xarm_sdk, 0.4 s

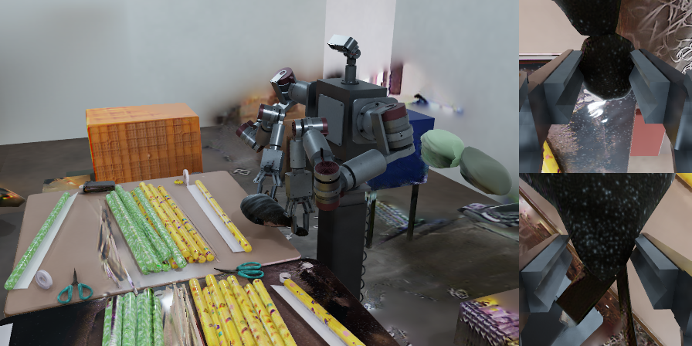R 295 -19 84, 34 37 -87, 74 -67 1, 45. L 287 304 97, -1 13 -99, -100 -1 1, 33. Camera 936 1678 855, -32 -88 -34, -94 34 0
right.set_servo_cartesian([295.1, -19.1, 83.5, 179.5, -30.1, 48.3])
right.set_gripper_position(463)
left.set_servo_cartesian([287.2, 303.6, 97.3, 179.7, 7.2, -89.6])
left.set_gripper_position(335)

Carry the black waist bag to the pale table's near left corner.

right.set_servo_cartesian([300.2, 7.6, 78.9, 179.7, -30.6, 50.3])
right.set_gripper_position(226)
left.set_servo_cartesian([280.6, 326.4, 90.7, 179.8, 6.5, -87.9])
left.set_gripper_position(98)
